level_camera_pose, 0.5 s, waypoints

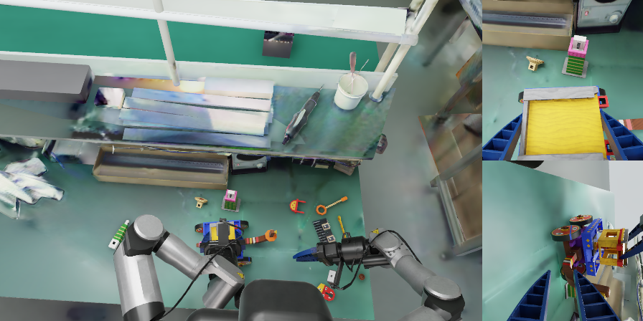R 229 1206 226, -87 50 -5, -50 -85 14, 27. L -40 1159 294, -5 70 71, 100 0 8, 86. Camera 1356, 2 89 45, 100 -2 0
R557802307413550495450415514027 L490790323495570571600500508086

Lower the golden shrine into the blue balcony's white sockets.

R557802307414550495450415514028 L490792323494570572600501508072
